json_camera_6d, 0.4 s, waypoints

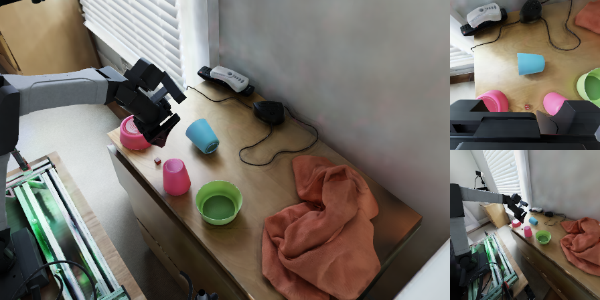R -186 -33 1048, 38 34 86, 53 69 -50, 54. Camera 881, 0 -64 -76
{"arm": {"position": [-0.186, -0.033, 1.048], "rotation": [0.759, -0.645, -0.085, 0.527, 0.686, -0.501], "gripper": 0.054}}

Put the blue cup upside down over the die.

{"arm": {"position": [-0.146, -0.052, 1.039], "rotation": [0.964, -0.054, -0.259, -0.039, 0.938, -0.343], "gripper": 0.065}}
